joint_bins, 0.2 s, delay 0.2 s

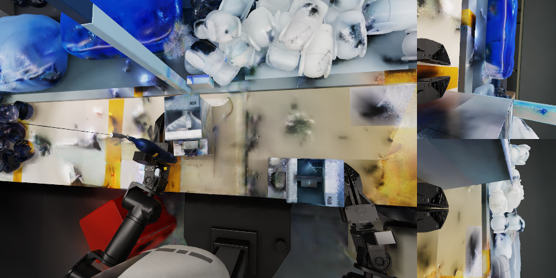R joints 40 -32 -1 -77 -41 -43 24, 281 -417 27, 96 17 -22, 16 -98 -7, 0. L joints 16 15 -20 -91 15 -12 18, 454 180 29, 97 -3 -23, -2 -100 5, 17. Camera 309 -210 849, 7 27 -96, 2 -96 -27

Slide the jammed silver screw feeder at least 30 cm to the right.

128 128 128 128 128 128 128 0 118 127 108 133 131 128 147 51
